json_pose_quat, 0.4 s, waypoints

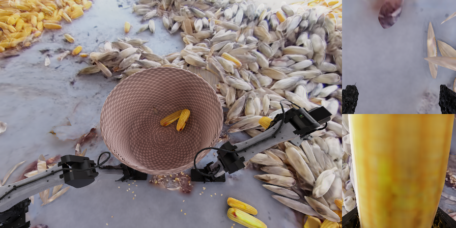R 174 -488 323, 44 -21 -87, -69 55 -48, 52. L -201 571 242, -15 25 -96, 87 50 -1, 78. Camera -130 -38 954, 50 3 -86, 2 -100 -2
{"right": {"position": [0.174, -0.488, 0.323], "rotation": [0.154, -0.431, 0.866, -0.199], "gripper": 0.052}, "left": {"position": [-0.201, 0.571, 0.242], "rotation": [0.128, -0.495, -0.856, -0.070], "gripper": 0.078}}

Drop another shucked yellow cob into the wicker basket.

{"right": {"position": [0.254, -0.374, 0.410], "rotation": [0.236, -0.553, 0.747, -0.285], "gripper": 0.012}}
